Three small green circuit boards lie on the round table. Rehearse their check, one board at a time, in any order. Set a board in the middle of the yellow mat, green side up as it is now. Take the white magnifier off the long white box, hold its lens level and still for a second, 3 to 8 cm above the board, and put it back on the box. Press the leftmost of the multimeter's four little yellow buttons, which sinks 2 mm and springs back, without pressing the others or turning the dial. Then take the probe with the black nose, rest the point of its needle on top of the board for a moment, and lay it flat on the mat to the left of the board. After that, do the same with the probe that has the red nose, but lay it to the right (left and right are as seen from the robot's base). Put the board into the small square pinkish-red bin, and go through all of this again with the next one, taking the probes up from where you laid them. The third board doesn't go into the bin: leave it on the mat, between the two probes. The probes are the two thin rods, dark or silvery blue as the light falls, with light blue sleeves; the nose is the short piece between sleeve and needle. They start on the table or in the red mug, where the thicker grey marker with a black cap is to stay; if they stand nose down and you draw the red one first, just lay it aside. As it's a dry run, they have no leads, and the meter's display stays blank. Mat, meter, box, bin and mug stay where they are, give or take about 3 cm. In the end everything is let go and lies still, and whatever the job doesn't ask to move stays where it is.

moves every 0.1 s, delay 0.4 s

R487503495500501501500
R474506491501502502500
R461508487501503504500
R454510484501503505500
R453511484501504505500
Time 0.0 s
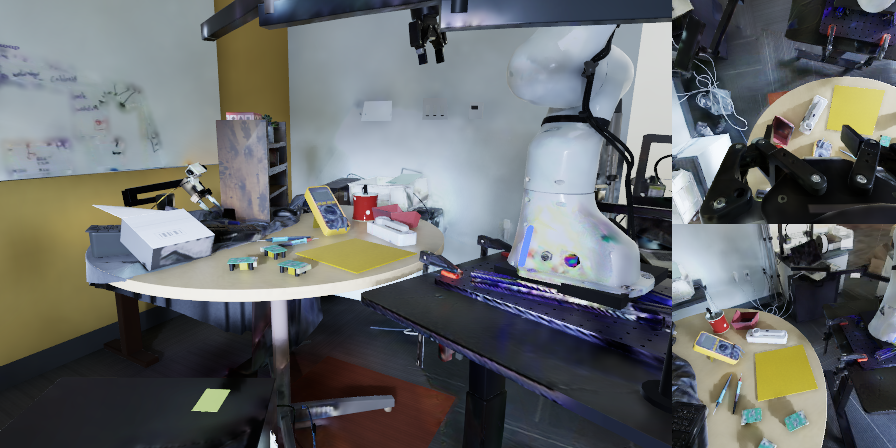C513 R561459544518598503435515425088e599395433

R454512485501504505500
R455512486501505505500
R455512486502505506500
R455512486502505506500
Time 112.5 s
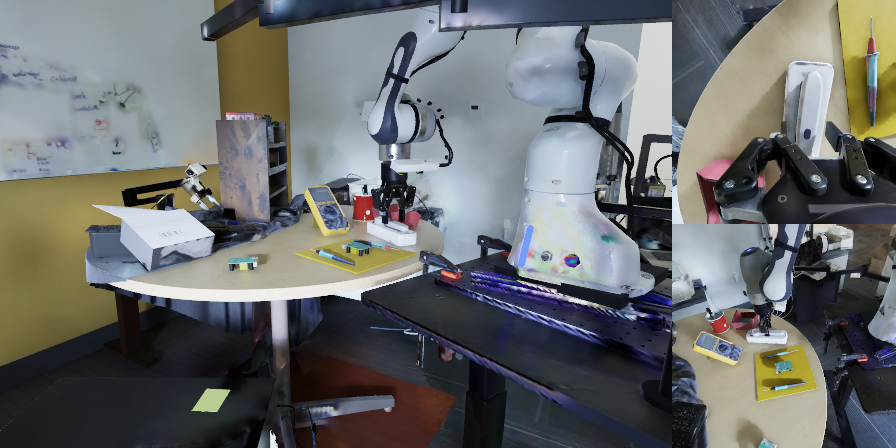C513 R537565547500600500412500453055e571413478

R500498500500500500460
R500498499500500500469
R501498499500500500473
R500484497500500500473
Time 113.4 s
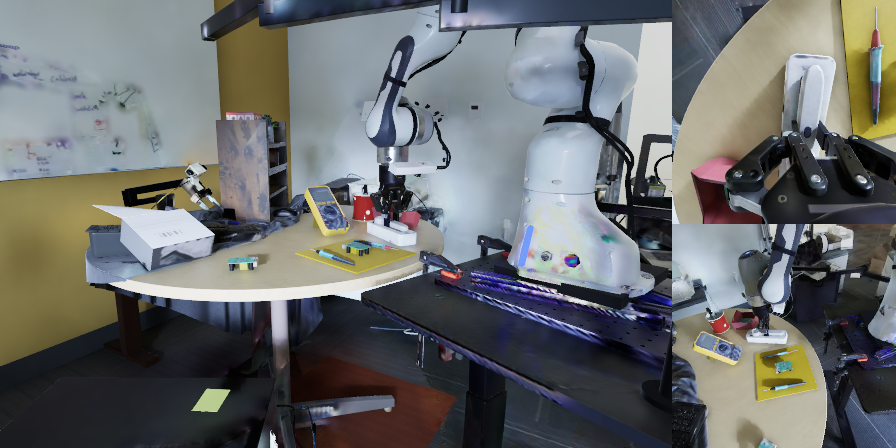C513 R536566548500600500412500453027e571414479

R490479444
R491482444
R492485445
R492486447
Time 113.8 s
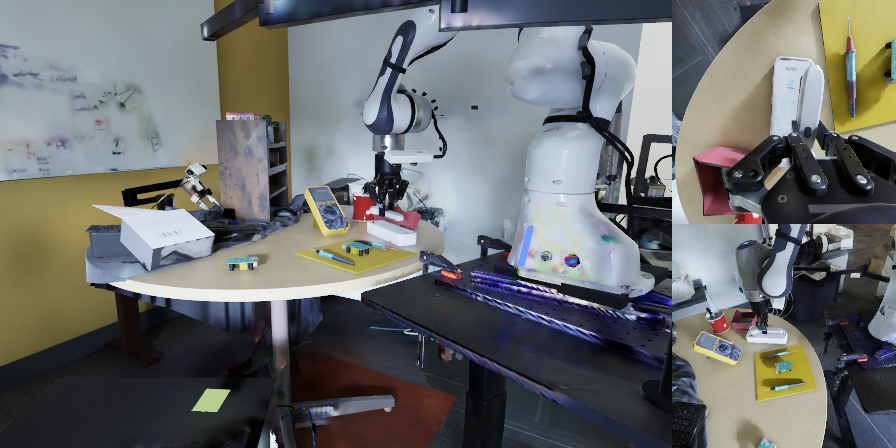C513 R531558544499600501412499452027e572409473

R492488449
R492490450
R491492451
R491494452
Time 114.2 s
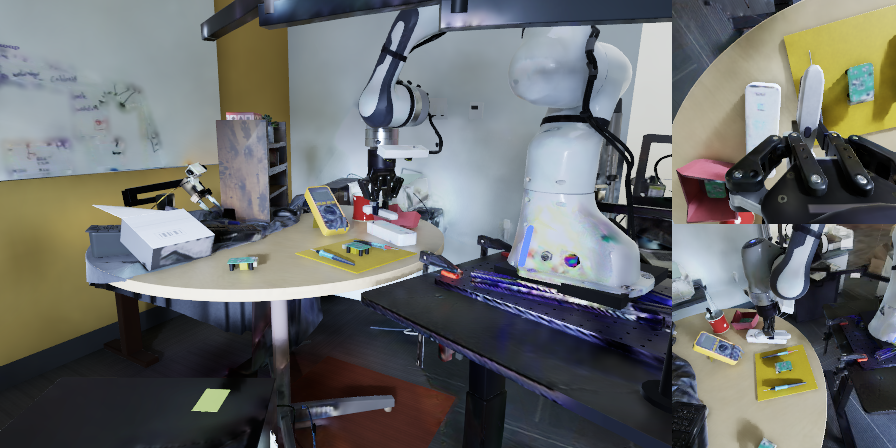C513 R526554529499600499412499452027e573405465

R496495466
R497496470
R498497474
R498498474
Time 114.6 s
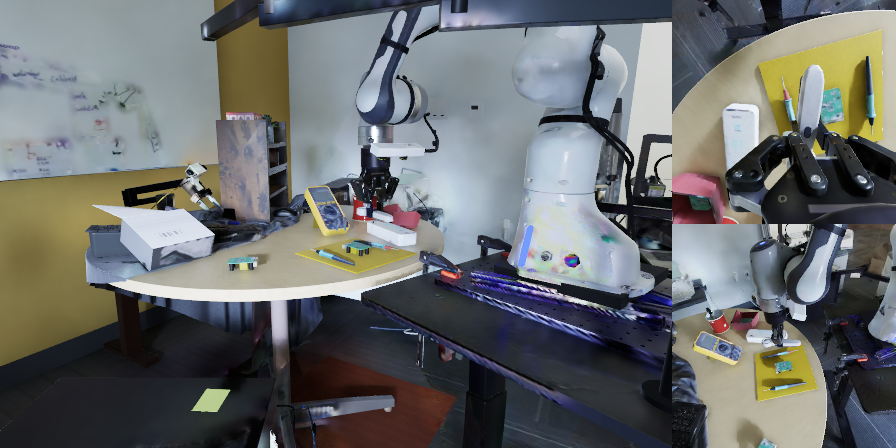C513 R521553517500600498412499452027e573403459

R499498479
R500500482
R501501486
R502502488
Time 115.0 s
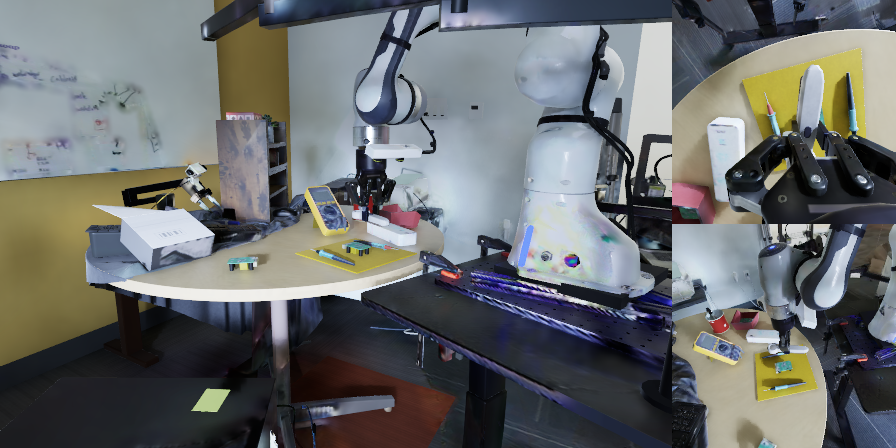C513 R517554506500600498412499453027e573401455

R502503489
R502503490
R501504490
R501505490
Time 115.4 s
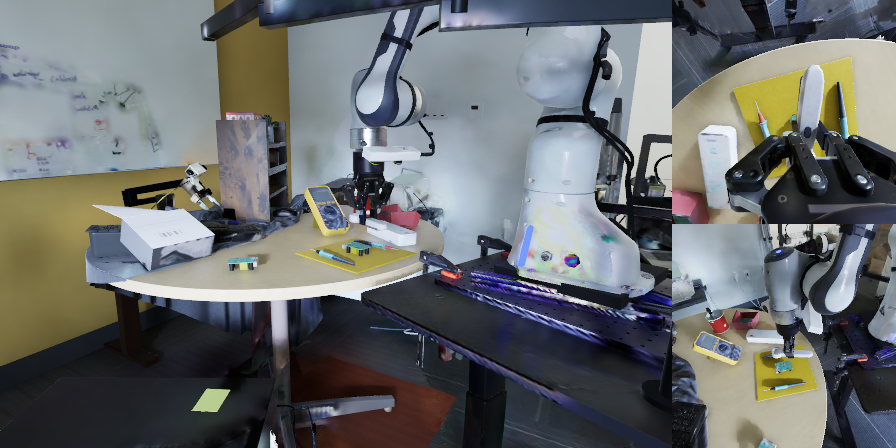C513 R516555501500600499412499453027e572401454

R500506491
R501505493
R502503496
R503502497
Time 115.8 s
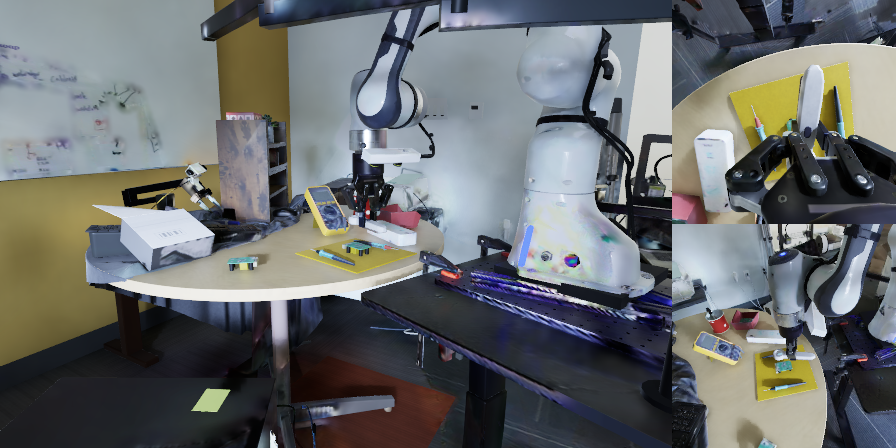C513 R515556499500600499412499453027e572401454

R503501498
R503500498
R503500498
R503500498
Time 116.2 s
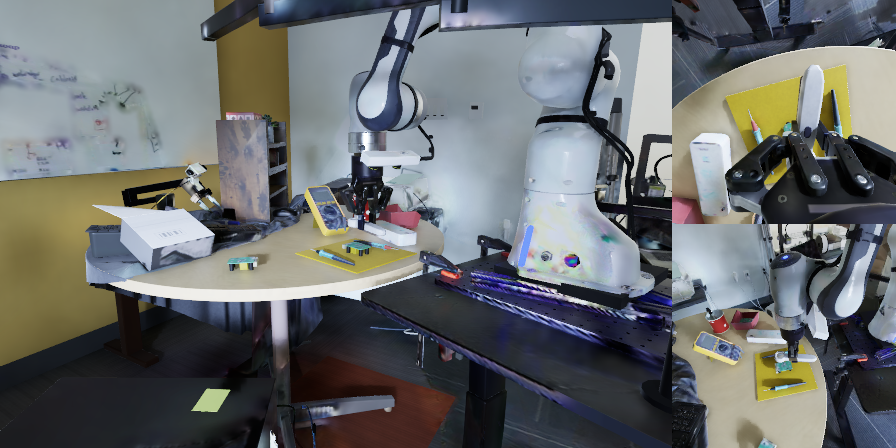C513 R515557497500600499412499453027e571402454

R503500499
hold
hold
hold
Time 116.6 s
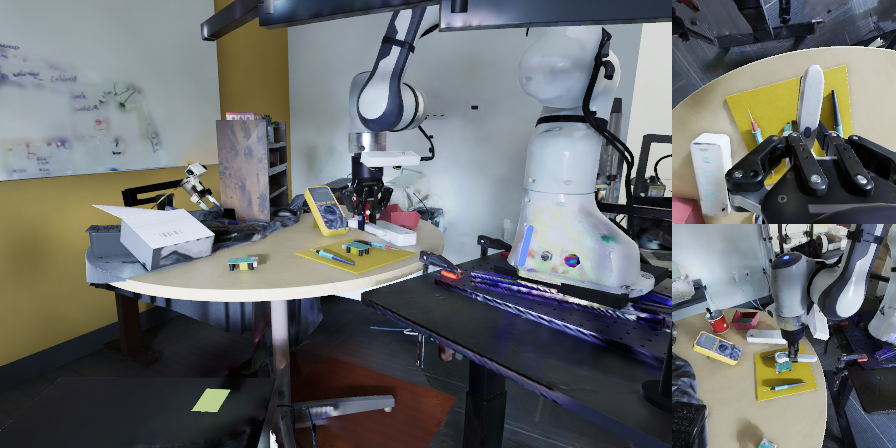C513 R515557496500600499412500453027e571402454

R500498501
hold
hold
hold
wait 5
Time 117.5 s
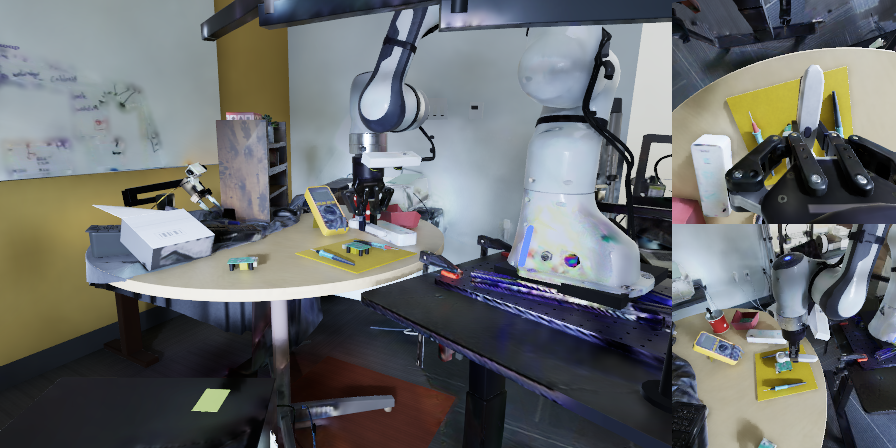C513 R515557496500600500412500453027e571402454

hold
hold
hold
hold
